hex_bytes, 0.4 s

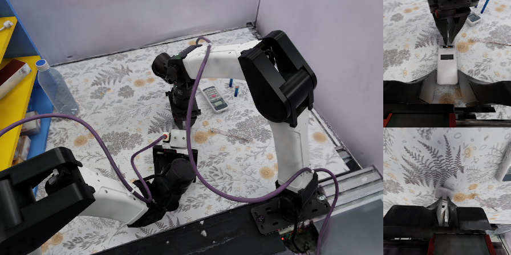R -26 671 470, -8 99 11, 97 5 22, 12. L -39 679 369, 11 37 92, 99 0 -12, 55. Camera 702, 0 82 57, 100 0 0

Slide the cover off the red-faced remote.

6CC7606BD8178007FFDCA800800800800800800863
